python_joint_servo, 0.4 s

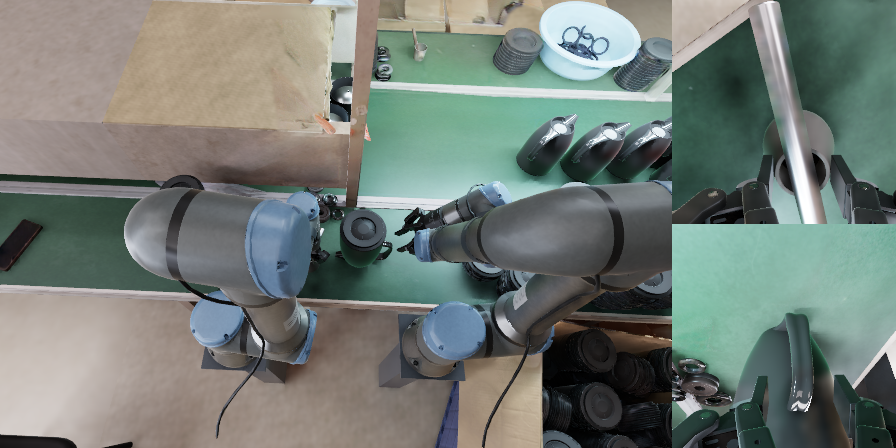R joints -83 -96 -152 -21 129 91, 285 -177 124, -6 63 -78, -99 -10 0, 46. L joints -97 -93 -155 -21 90 205, 252 87 60, 1 0 -100, 54 84 0, 41. Camera -183 2 1128, 46 1 -89, 4 -100 1
right.servo_j([-1.446, -1.667, -2.662, -0.359, 2.250, 1.594])
right.gripper.move(0.046)
left.servo_j([-1.689, -1.624, -2.712, -0.372, 1.567, 3.579])
left.gripper.move(0.041)

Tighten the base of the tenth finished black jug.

left.gripper.move(0.064)
